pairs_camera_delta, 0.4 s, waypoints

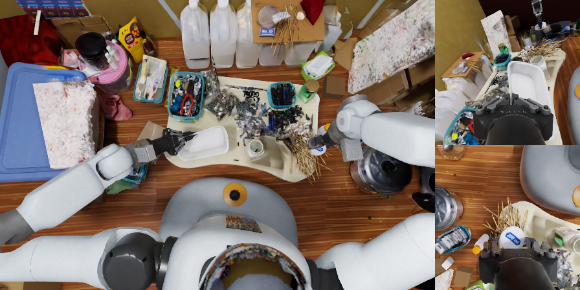R 350 7 986, 0 23 97, -99 11 -3, 56. L -78 -40 984, 73 -30 62, 26 95 16, 4. Camera 1128, 0 -24 -97

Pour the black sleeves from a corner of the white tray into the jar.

R: position x=+0 y=+0 z=+0 rotation rx=+0.0 ry=+0.1 rz=-0.1 grip=-41 | L: position x=-30 y=-4 z=+49 rotation rx=-15.8 ry=-0.1 rz=-6.6 grip=-4
